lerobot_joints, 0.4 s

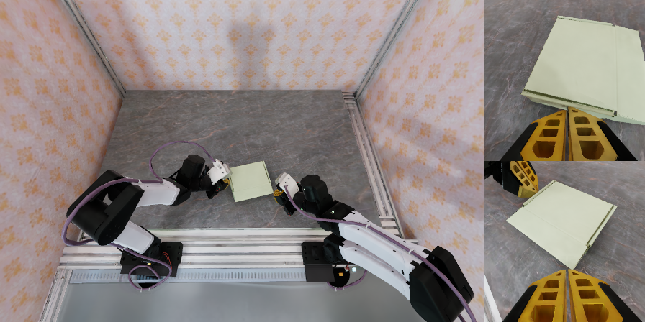R joints 34 49 11 -2 -14 -11, 193 -126 68, 48 62 -62, 79 -62 -1, 0. L joints -29 90 26 22 25 20, 255 60 41, 34 -71 -62, -89 -45 3, 0. Camera -111 2 851, 49 0 -87, 0 -100 0
{"right_j1.pos": 33.9, "right_j2.pos": 48.7, "right_j3.pos": 11.2, "right_j4.pos": -2.0, "right_j5.pos": -14.2, "right_j6.pos": -11.4, "right_grip.pos": 0, "left_j1.pos": -29.2, "left_j2.pos": 89.6, "left_j3.pos": 25.7, "left_j4.pos": 21.5, "left_j5.pos": 25.0, "left_j6.pos": 19.7, "left_grip.pos": 0}

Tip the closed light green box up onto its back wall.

{"right_j1.pos": 33.9, "right_j2.pos": 48.7, "right_j3.pos": 11.2, "right_j4.pos": -2.0, "right_j5.pos": -14.2, "right_j6.pos": -11.4, "right_grip.pos": 0, "left_j1.pos": -28.8, "left_j2.pos": 90.2, "left_j3.pos": 26.5, "left_j4.pos": 26.2, "left_j5.pos": 28.3, "left_j6.pos": 20.8, "left_grip.pos": 0}
